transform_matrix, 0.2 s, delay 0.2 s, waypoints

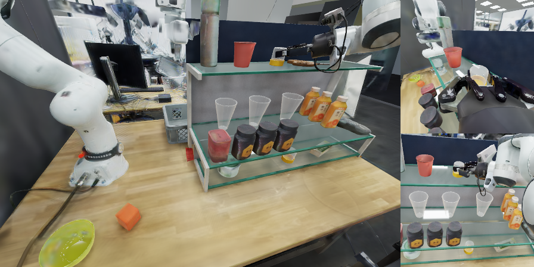R 763 80 472, 62 75 -24, 77 -63 1, 50. Camera 180 577 537, 80 -25 -55, -28 -96 3
matrix: 0.146 0.774 0.616 0.763 0.190 -0.633 0.750 0.080 0.971 0.007 -0.240 0.472; gripper: 0.050

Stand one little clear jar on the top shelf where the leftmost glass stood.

matrix: 0.151 0.777 0.611 0.764 0.186 -0.629 0.755 0.080 0.971 0.000 -0.240 0.470; gripper: 0.010
